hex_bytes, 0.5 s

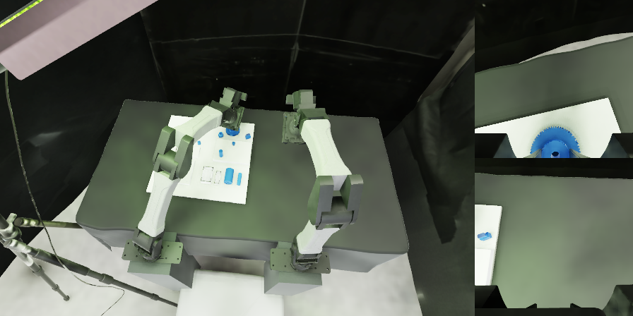R 204 780 538, 2 87 50, 100 1 -6, 40. L -16 898 697, 21 79 57, 94 0 -34, 30. Camera 932, 1 86 52, 100 -1 0

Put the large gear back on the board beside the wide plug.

8008008008008008007747F580780C800800800FFF
